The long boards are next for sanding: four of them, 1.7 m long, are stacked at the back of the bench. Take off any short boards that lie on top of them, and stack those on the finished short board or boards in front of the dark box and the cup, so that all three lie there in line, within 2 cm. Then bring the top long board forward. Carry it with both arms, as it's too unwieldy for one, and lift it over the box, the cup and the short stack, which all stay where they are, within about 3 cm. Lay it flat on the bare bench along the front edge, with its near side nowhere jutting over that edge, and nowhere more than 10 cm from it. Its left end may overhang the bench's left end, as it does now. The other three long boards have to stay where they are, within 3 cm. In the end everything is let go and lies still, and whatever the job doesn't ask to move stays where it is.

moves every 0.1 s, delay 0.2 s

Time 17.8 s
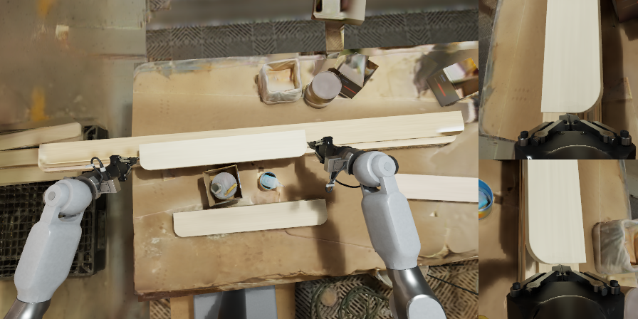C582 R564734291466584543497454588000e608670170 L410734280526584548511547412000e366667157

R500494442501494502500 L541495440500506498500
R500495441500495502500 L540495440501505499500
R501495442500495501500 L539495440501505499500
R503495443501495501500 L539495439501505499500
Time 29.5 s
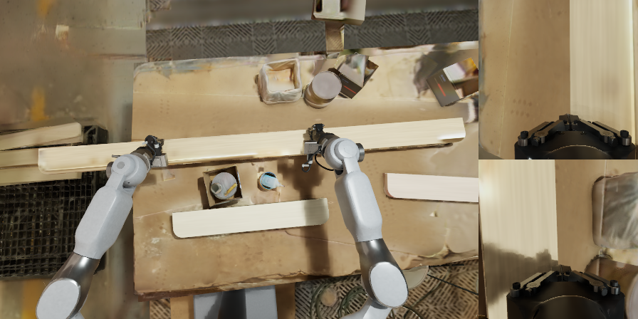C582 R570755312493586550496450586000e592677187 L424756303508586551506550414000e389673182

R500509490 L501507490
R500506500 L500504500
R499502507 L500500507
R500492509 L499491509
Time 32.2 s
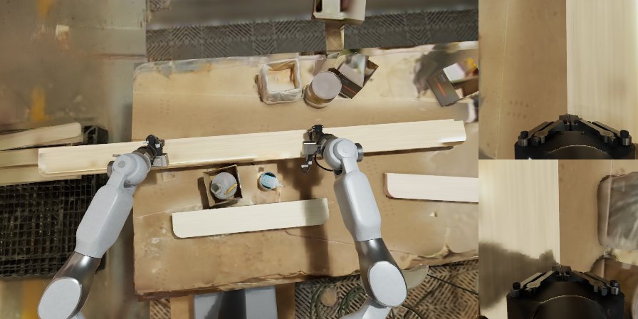C582 R571757311494587549496451587000e592677187 L425757303508587549505549413000e390673182

R499506486 L502504488
R499507491 L501505493
R499504501 L500502503
R499500508 L500498510
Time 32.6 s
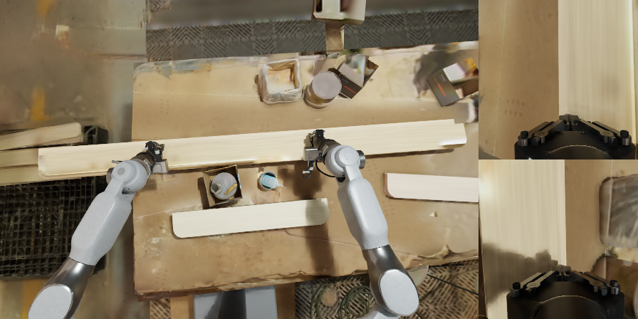C582 R571756307494586550496450586000e596676183 L425756299507586550505550413000e386672180

R499491510 L499489512
R502481509 L498482509
R501476506 L499477506
R500477503 L501477503
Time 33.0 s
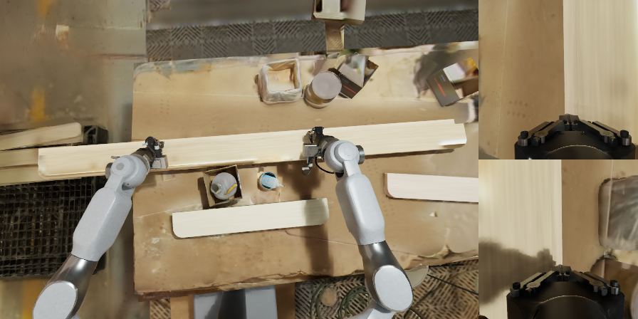C582 R570754310494588548495452588000e593675186 L424754302507587548505548412000e389671181

R500487501 L501486501
R500495501 L501495501
hold
hold
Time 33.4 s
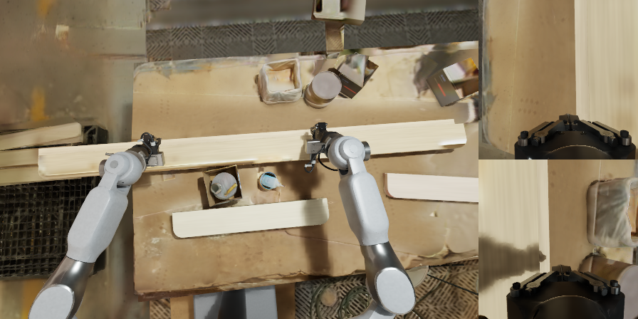C582 R570747311494587548495451587000e593672185 L424747303507587549505549413000e388668181

hold
R506499492503500500540 L492500492503501500540
R513498485507499501540 L484498483507501499540
R523496476510498502540 L471496472511501499540
R524495470512498502521 L469495465513502499521
R524494466514498502508 L468495460513503499509
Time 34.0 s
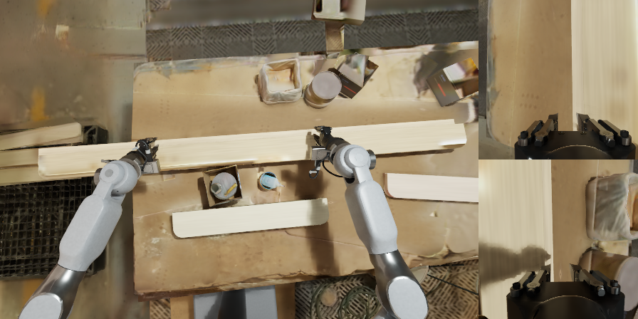C582 R575746307493584554496445584034e601673178 L419746299508583555505555417033e380668174

R522495465514497503500 L468496459513503499500
R523497464513497503500 L468496459514503499500
R525498464513497503500 L467497458514502499500
R525498466514497503500 L467500458513502499500
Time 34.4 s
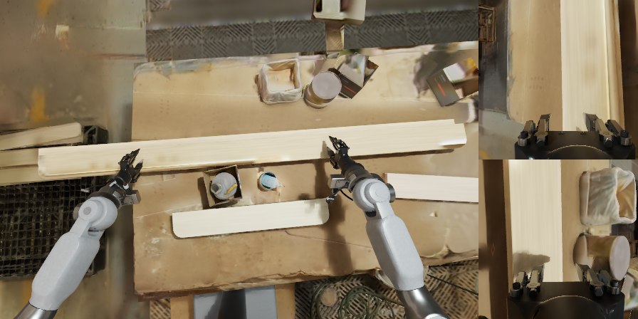C582 R588743294489571570496429571048e618676155 L405743285511570571504571429047e362672150

R527500466514498502500 L466501459513502499500
R526509473513498502500 L465509467514501500500
R524516480513499502500 L465517475514501500500
R524525488512500501500 L468527482512501500500
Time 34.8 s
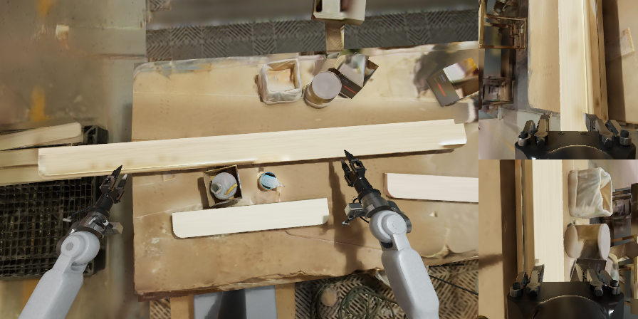C582 R599741282484553583497416554048e626679134 L390741270514553584503584446047e353676125

R523528492512500500500 L465530488511499501500
R524529496511500500500 L467531491511499501500
R524530497511500500500 L467531492511499501500
R518522507508500500500 L475526503507499502500
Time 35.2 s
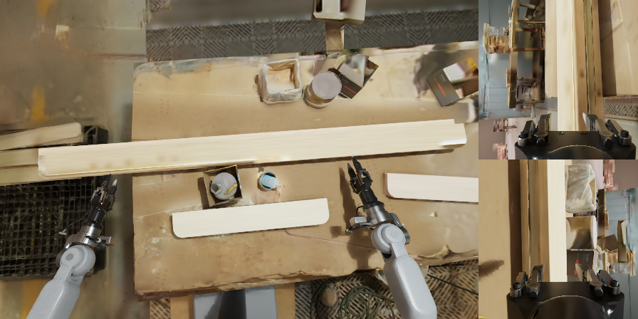C582 R608748278483535592499407535048e627680129 L378748265515534593502594465048e352679117

R511518515503500499500 L483520513503500502500
R505506522e492497530 L493507521
R502504520e492494528 L494505521e505496527
R501498521 L497502521e505494526
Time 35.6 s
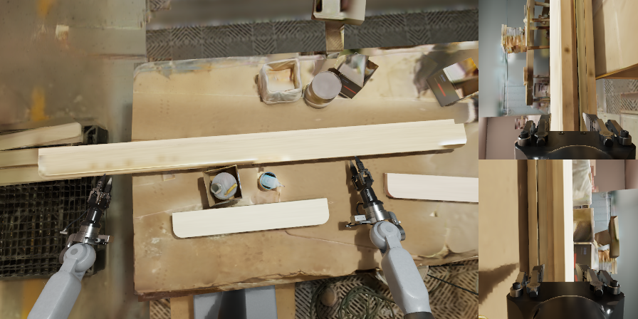C582 R614756282482526595499404526048e625682138 L370755268514525596501597475048e352681124

R500499521 L498500521
R501501512 L498499512
R502502503 L499500504
R502501499
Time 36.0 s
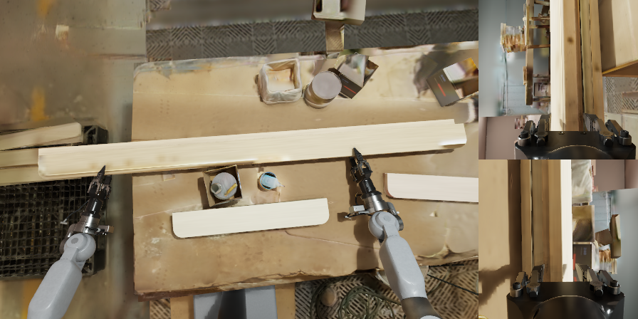C582 R614756290482526595498403526048e623681146 L369756276514525596501597474048e354681133

hold
hold
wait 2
R500501500500500500460 L500501500500500500460
R500501500500500500460 L500501500500500500460
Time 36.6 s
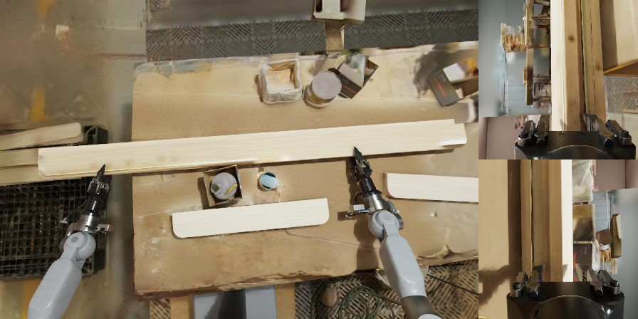C582 R614756290483526595498403526048e622681147 L369756277514525596501597475048e354681134

R500500500500500500464 L500500499500500500463
R500499500500500500476 L500499500500500500474
R500499500500500500476 L500500500500500500474
R500500500500500500476 L500500500500500500474
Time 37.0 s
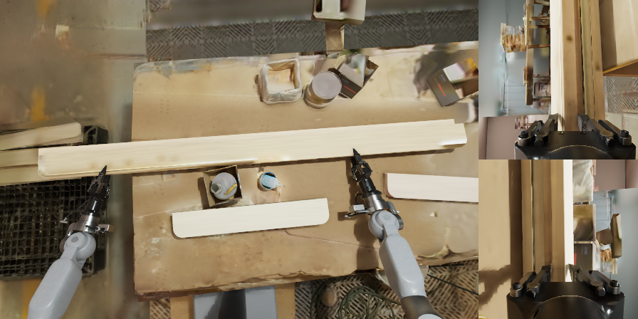C582 R614756290483526595498403526026e622682147 L369756276514525596501597475027e354681134

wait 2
R500491501504500500490 L500491501503500500490
R500482503507500501490 L500482502506500500490
R500472503508500501477 L499472503508500500475
R500468503508500501480 L499467503509500500479
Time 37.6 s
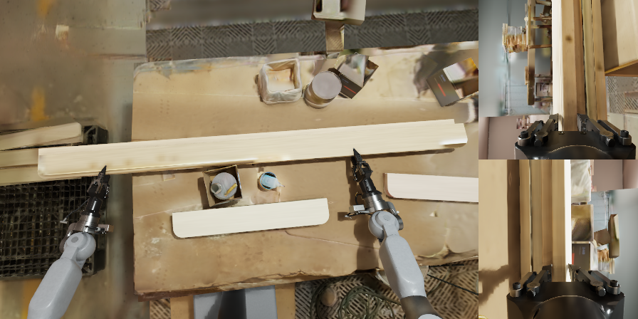C582 R614754290483523596498403523022e623681147 L369754277514523596501597477023e354681133

R500456503509500501482 L500456503509500501482
R500442506510501501482 L499442505510499500482
R499444506509501501482 L499445505509499500482
R499452506507500501490 L499454504507500500490
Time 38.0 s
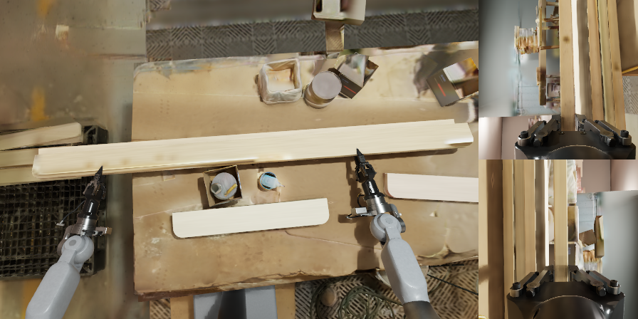C582 R614746289482517597499401517019e624681143 L369745276514516598500599484019e353680130

R499469504505500501490 L499470504505500500490
R500478505505500501490 L499479504504500500490
R500484504504500501490 L499485503504500500490
R500485504503500501490 L499486503503500500490
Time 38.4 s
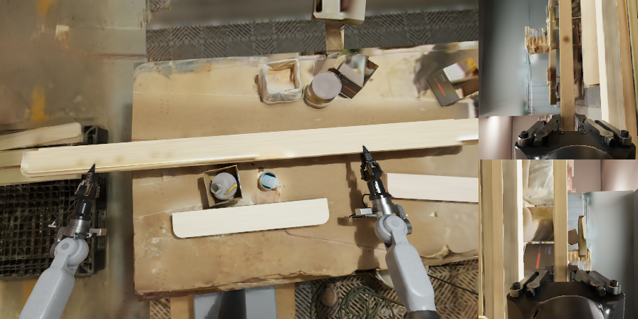C582 R614735290483512598499401512019e625679139 L369735276514512598500599488019e353678125

R500485504503500501490 L500487503503500500490
R500485504504500501490 L500487503503500500490
R500487504503500500490 L500489503503500500490
R500492503 L500494502
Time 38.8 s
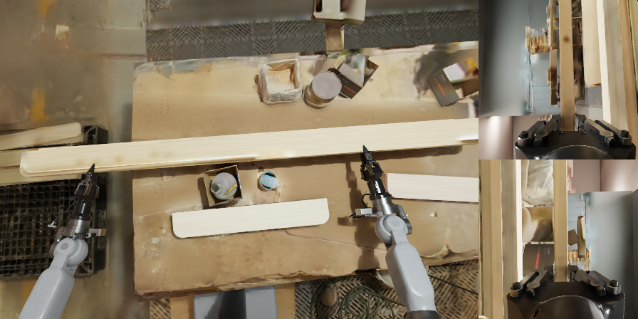C582 R614734290483511598499401511019e625679139 L369733276514511598500599489019e352678125

R500496502 L499498501
hold
hold
hold
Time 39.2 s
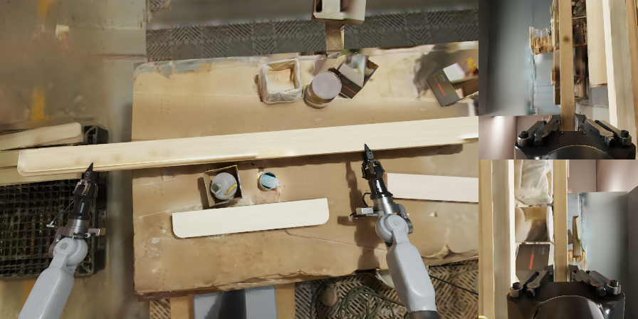C582 R614731291482509598499400509019e625679138 L369731277514509599500600491019e352678124

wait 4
R501500488 L501500488
R502500476 L502500476
R503502460 L504501458
R503503451 L504502447499499499490
R503504443 L504504440
R503503441 L504504438
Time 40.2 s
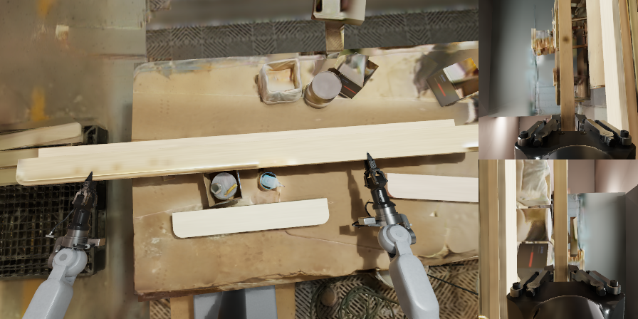C582 R615730280482508598499400508019e627679127 L370730266515508599500600492019e352679113

R503503441498500501490 L504503438
R503502442 L504503438498499499490
R503502442 L505502437
R503503441 L505501437
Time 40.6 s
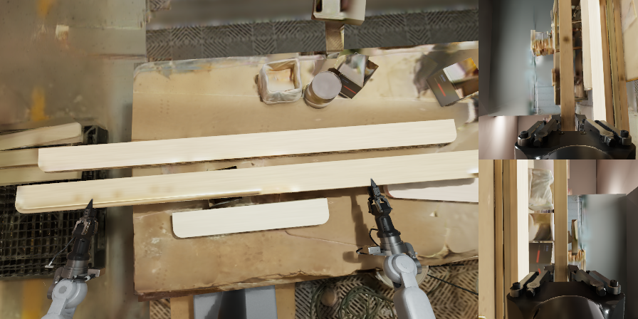C582 R617730256482510598499400510019e627680103 L371731241515509599500600491019e355680088

R504502441 L505502438
R504501441499500500490 L505502438499499499490
R504501441 L505502438
R503501442e470499449 L504501438498498499490e549495445
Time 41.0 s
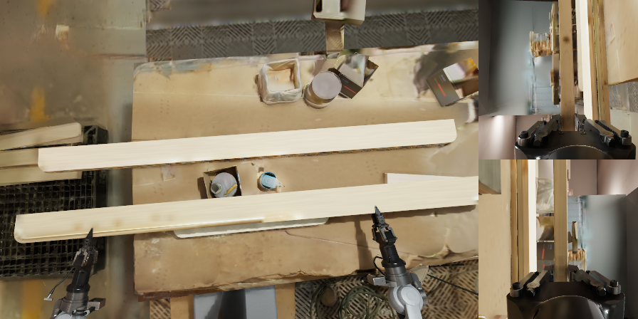C582 R618731232482510598499401510019e620680080 L373731216514510598500600490019e365679063

R503504442498500501490e467502451 L504503439e554498447
R503506443 L504506440498498499490
R503515450496500501490 L503516447496498499490
R502525454494500500490 L503525451494498499490e541497474
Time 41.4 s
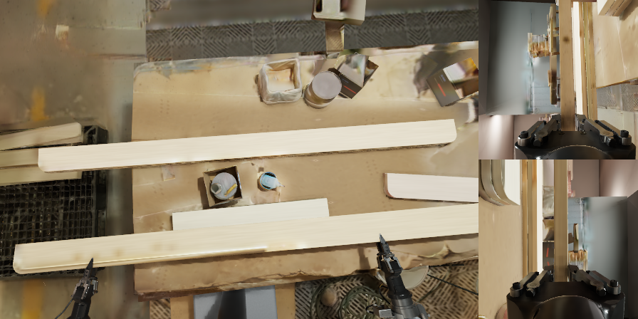C582 R620731208481511598498401511019e609679061 L375731192514511598500599489019e383676043

R501536466492500500490e487499487 L502536464492499499490e528507483
R500541477491501501490e495503494 L500541476491499498490
R500543487491501501490 L500543487491499498490
R500544491491501500490 L501545491491499498490e495511502
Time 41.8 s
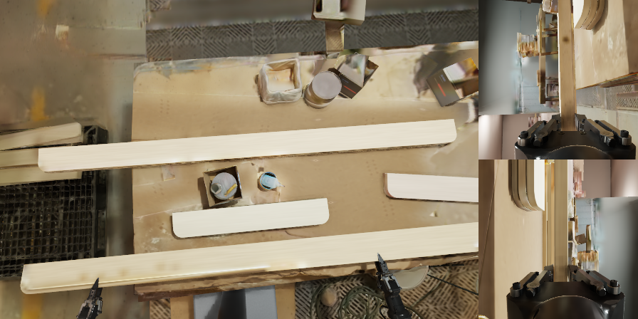C582 R621741192481520596497402519019e602677053 L376741175514519597500598481019e396675034

R501541494492500500490 L501542494492499499490e495514502
R500538495493500500490 L500538495493499499490
R500530496495501500490 L500530497495499499490
R500524497496501501490 L500525498496499499490
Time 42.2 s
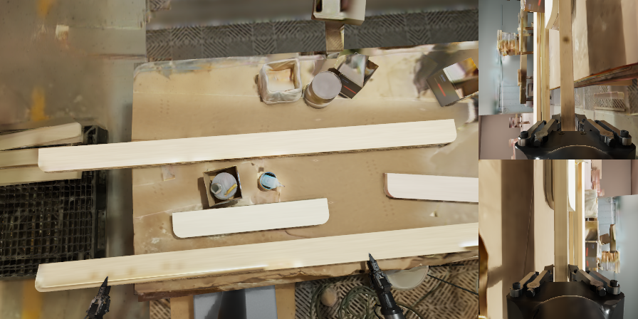C582 R621757190481530593497405530019e604679056 L376757172514529595501595470019e394679035

R500513498 L501514499
R500506498 L500506499
R499503498 L500503498
R499503498 L500503498
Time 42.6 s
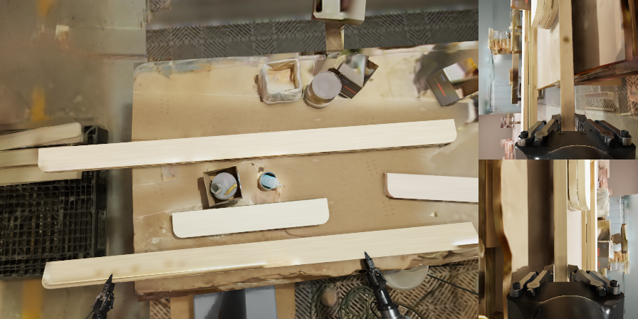C582 R621764189481534592497406534019e606680058 L376764172514533593502594467019e391681037

R500503498 L500503498
R500503498 L500503498
R499503497 L500503498
R499503497 L500503498
R500503497499501500526 L500503499
R500503497499500500526 L500503499
R498503497499500500522 L500503498
R496507496498499500507 L500502498
R496506497 L500502499
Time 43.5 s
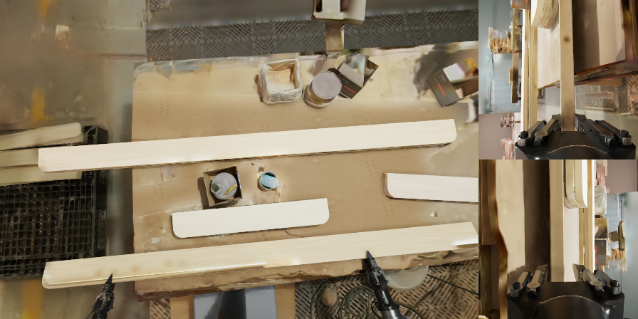C582 R622763190483532593497405532040e606680058 L376764172513533594502594467019e391681037

R498504498 L500502499
R499502499 L500502499
L500502499
R500498492 L500502499
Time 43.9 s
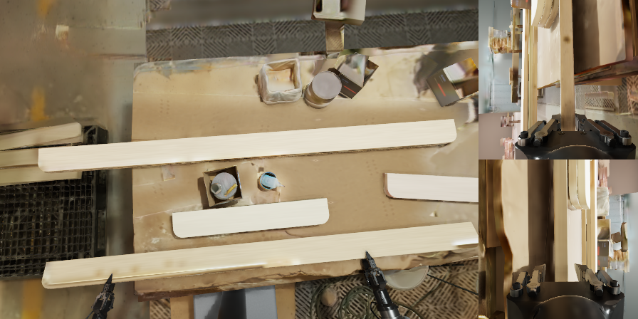C582 R621764189482534592497406534044e606680058 L376764172513533594502594467019e391681037

R501495485 L500502499
R503492481 L500502499
R502490482 L500502499501500500490
R501488485499500500500 L500504498505500500490
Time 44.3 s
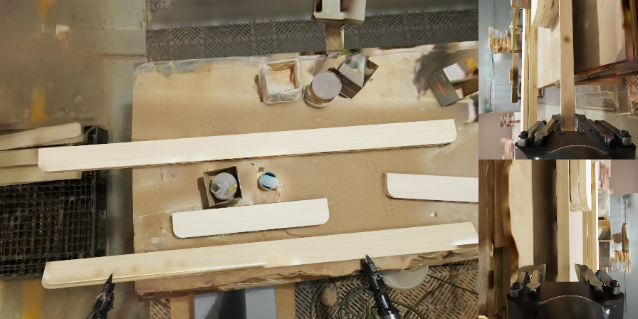C582 R621764185482534592497406534044e604678056 L376764172513533594502594467019e391682037

R501485488497500500500 L501506497508500501490
R501484489497500500500 L501506497509500501490
R501484489497500500500e485491487 L501506497510500500490
R501486490497500500500e484495487 L501506497511500500490
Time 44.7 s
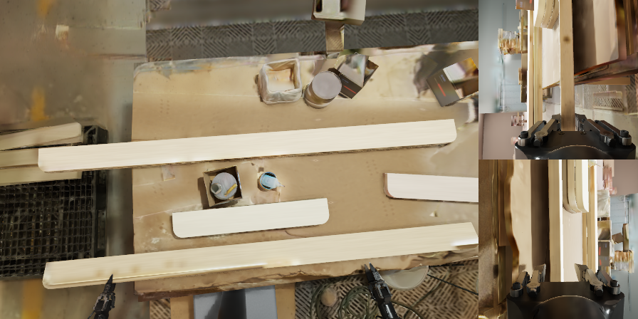C582 R622759179481537591497407537044e600673052 L376765171513525596501597474019e392686036

R501485492499501499500 L500507497512500501490
R500488493498500499500 L500507498513500501490
R500490493 L501507499513500501490
R500493497e493502494 L501504500508500500490
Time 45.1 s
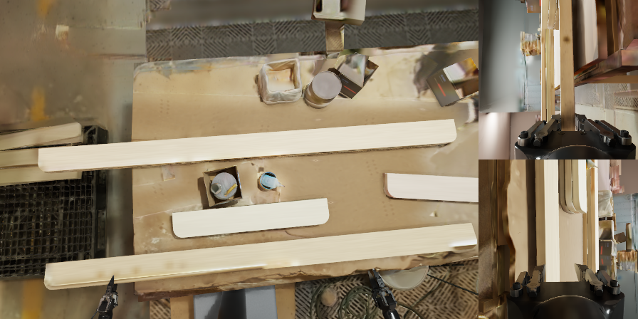C582 R622754174482541589497409541044e595670048 L376768170513510599500599490019e394697037

R500497499e494506494 L500499501503500499490
R500497502 L501497501
R500498502 L501497501
L501497501
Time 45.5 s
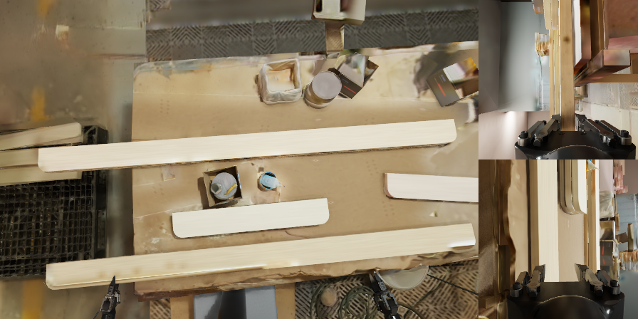C582 R622753172482542589497409542044e593669047 L376770170513502599500600498019e395704038

L501497501
L501497501
L500497501
L500498501
L500498501501500500526
L500498501501500500526
L501497501501500500521
L501501500500500500506
hold
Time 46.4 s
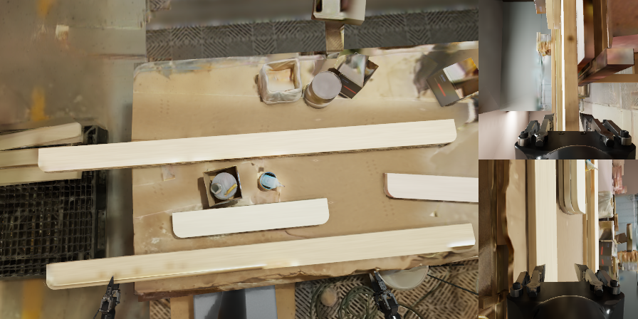C582 R622752173482542589497409542044e593669046 L376769170512501599500600499040e395704038

L501502500
hold
L502502491
L502502482
L501503476
L501501475
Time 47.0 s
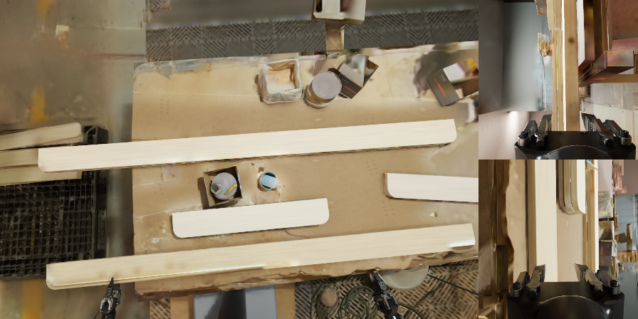C582 R622752173482542589497409542044e593669046 L376769168513500599500600500043e396703037

L501490477495500500500
L501480479489500500500
L502474484489501499500
L503475486490501499500
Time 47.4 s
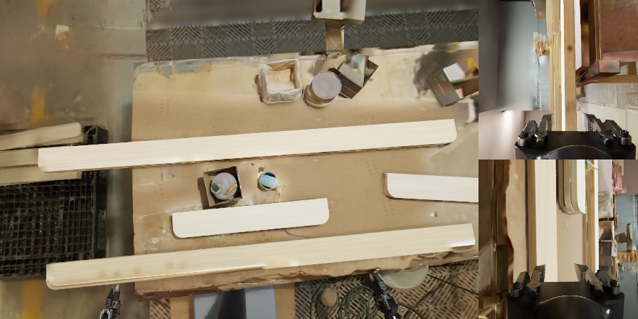C582 R622752173482542589497409542044e593669046 L377767159512506599501600494043e399695034

L502485492494500500500e500466499
L502494498e497485501
L502499501
hold
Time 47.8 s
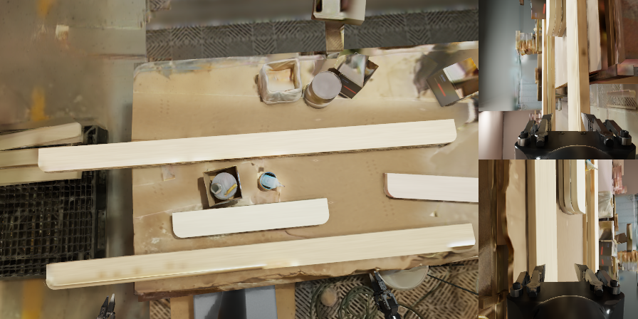C582 R622752173482542589497409542044e593669046 L377760154512517598501599483043e400679032

hold
hold
hold
hold
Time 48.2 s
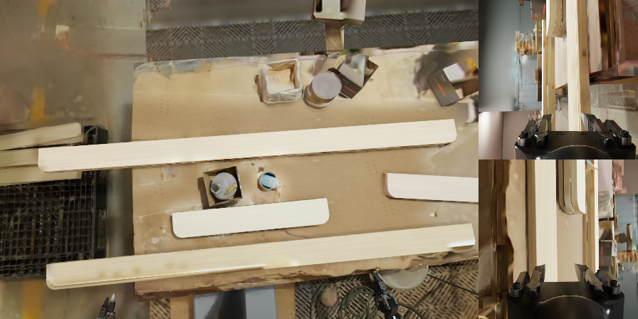C582 R622752173482542589497409542044e593669046 L377760154512517598501599483043e400678032

hold
hold
hold
hold
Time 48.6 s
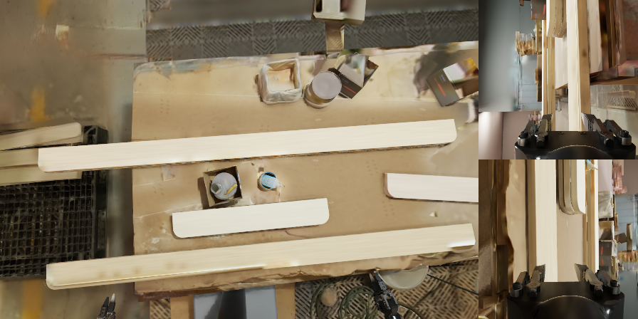C582 R622752173482542589497409542044e593669046 L377760154512517598501599483043e400678032

hold
hold
hold
hold
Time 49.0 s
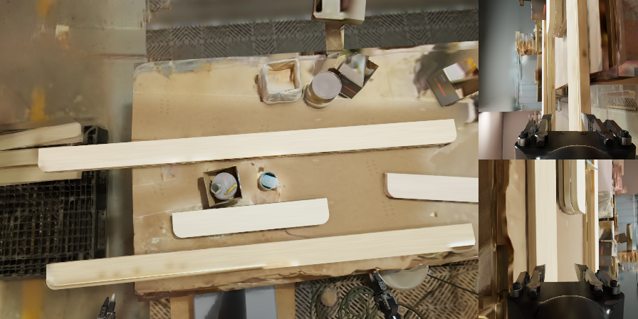C582 R622752173482542589497409542044e593669046 L377760154512517598501599483043e400678032

done
